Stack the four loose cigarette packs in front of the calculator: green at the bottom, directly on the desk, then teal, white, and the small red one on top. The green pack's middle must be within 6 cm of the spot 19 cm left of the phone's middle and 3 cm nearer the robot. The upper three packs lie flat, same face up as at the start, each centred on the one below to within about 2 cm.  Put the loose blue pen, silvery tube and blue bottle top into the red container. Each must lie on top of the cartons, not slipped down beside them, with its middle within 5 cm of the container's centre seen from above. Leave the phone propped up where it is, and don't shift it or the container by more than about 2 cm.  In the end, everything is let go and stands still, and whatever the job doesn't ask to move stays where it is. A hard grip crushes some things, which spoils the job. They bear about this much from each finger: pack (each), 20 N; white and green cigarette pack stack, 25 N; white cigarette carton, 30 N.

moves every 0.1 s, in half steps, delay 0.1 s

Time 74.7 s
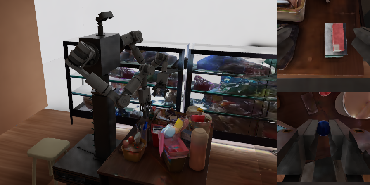C521 R514706661507600495438500421013e470659617 L544701740480584449407500537072e531663843

R502496495
hold
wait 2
R520504486502508499500e500500496
R564514443502532499500e504496483
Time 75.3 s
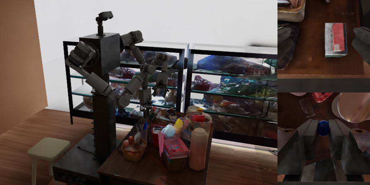C521 R516706659507600495436500423013e471659615 L544701740480584449407500537072e531663843

R600526391502554499500e509492473
R605536355500562500500e509492467
R580538356498556501500e508492469
R543526400498536501500e505494479
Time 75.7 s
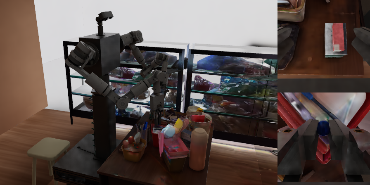C521 R535711636505600493412501453012e472657611 L544701740480584449407500537072e531663843

R515510460498514501500e502498493
R502502495
hold
hold
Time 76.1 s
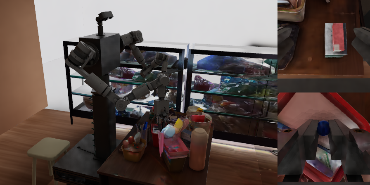C521 R539714626503600492407500463012e472657609 L544701740480584449407500537072e531663843

hold
R500504500
R499508498
R500512500
R500516500
R500512500
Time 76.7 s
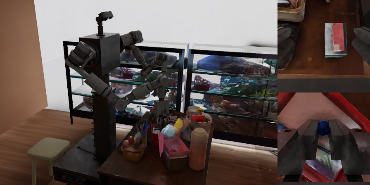C521 R539715626504600492407500463012e472657609 L544701740480584449407500537072e531663843

R500508500
R500506500
R498504501
R500502500500500500514
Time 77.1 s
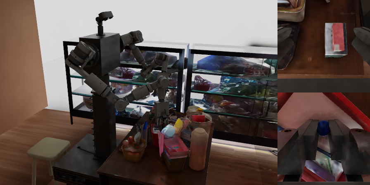C521 R539717626504600492407500463012e471658609 L544701740480584449407500537072e531663843

R500500500500500500509
R500500500500500500509
hold
R498498501
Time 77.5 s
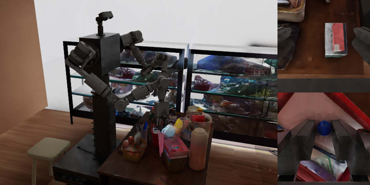C521 R539717626504600492407501463021e471658609 L544701740480584449407500537072e531663843

R498496501
R499474498
R499454498
R493428494500500500520
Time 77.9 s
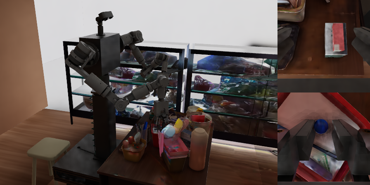C521 R538713627503600492407500463022e473656608 L544701740480584449407500537072e531663843

R486406490500500500520
R482402487500500500536
R479404484500500500525
R484430487500500500525
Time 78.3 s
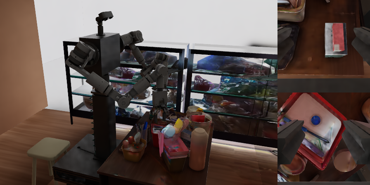C521 R534695625502600492407499463055e478652607 L544701740480584449407500537072e531663843

R490454491502500499513
R497478497499500498507
R498494501
R500498500
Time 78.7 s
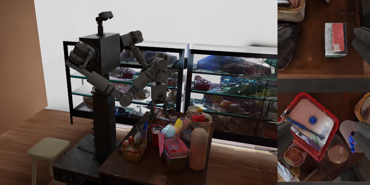C521 R533687623503600492407500464073e480649606 L544701740480584449407500537072e531663843

hold
hold
hold
hold
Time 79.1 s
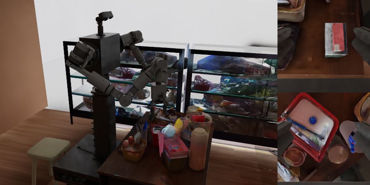C521 R533687623503600492407500464073e480649606 L544701740480584449407500537072e531663843

hold
hold
hold
hold
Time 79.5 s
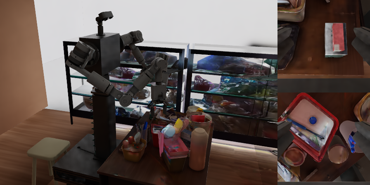C521 R533687623503600492407500464073e480649606 L544701740480584449407500537072e531663843

hold
hold
hold
hold
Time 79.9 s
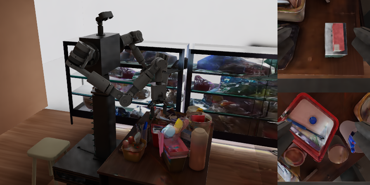C521 R533687623503600492407500464073e480649606 L544701740480584449407500537072e531663843

done
